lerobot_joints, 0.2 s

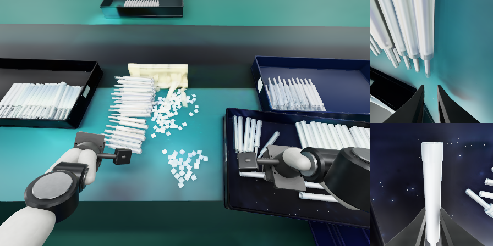R joints -56 20 -73 -80 1 55 -56, 473 -70 50, -2 0 -100, 99 -12 -2, 15. L joints -36 47 -45 -65 -43 12 -32, 571 446 38, 53 31 -79, -85 19 -49, 15. Camera 379 168 488, 52 -2 -85, -2 -100 1
{"right_j1.pos": -56.5, "right_j2.pos": 19.6, "right_j3.pos": -72.9, "right_j4.pos": -79.8, "right_j5.pos": 0.9, "right_j6.pos": 54.8, "right_j7.pos": -55.9, "right_grip.pos": 16, "left_j1.pos": -36.2, "left_j2.pos": 46.8, "left_j3.pos": -45.5, "left_j4.pos": -64.5, "left_j5.pos": -42.8, "left_j6.pos": 12.5, "left_j7.pos": -32.4, "left_grip.pos": 16}

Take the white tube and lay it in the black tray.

{"right_j1.pos": -56.3, "right_j2.pos": 19.6, "right_j3.pos": -72.9, "right_j4.pos": -79.4, "right_j5.pos": 0.6, "right_j6.pos": 54.6, "right_j7.pos": -55.5, "right_grip.pos": 0, "left_j1.pos": -35.9, "left_j2.pos": 46.6, "left_j3.pos": -45.1, "left_j4.pos": -64.1, "left_j5.pos": -43.1, "left_j6.pos": 11.5, "left_j7.pos": -31.7, "left_grip.pos": 16}
